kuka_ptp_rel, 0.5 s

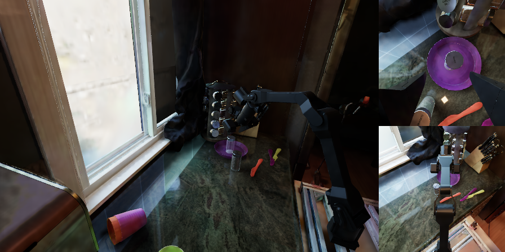R joints -36 119 107 -49 -1 0, 417 -306 146, 39 -28 -88, -60 -80 -1, 70. Camera 271 555 546, 39 -83 -40, -90 -43 1

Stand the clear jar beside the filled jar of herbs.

PTP_REL {A1 -0.77, A2 2.24, A3 1.00, A4 0.42, A5 0.59, A6 -0.46}
